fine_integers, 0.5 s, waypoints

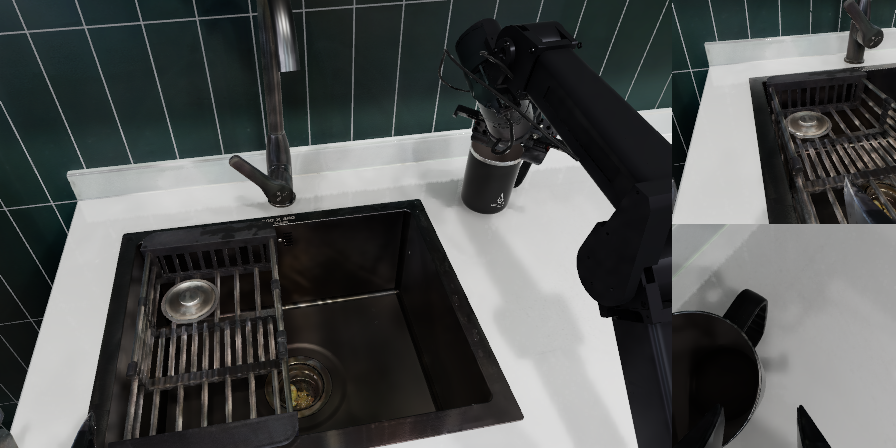R 538 -359 135, 37 -51 -78, -79 -61 3, 37. L 246 263 90, 98 -19 -10, -19 -98 -2, 88. Camera -23 23 559, 72 -13 -68, -18 -98 0
53804,-35945,13531,24227,-11772,8399,3660,24631,26289,9028,22365,-2389,20275,8780

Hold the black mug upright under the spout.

55979,-37876,10139,24321,-11642,8565,3654,24631,26290,9031,22365,-2389,20276,8780
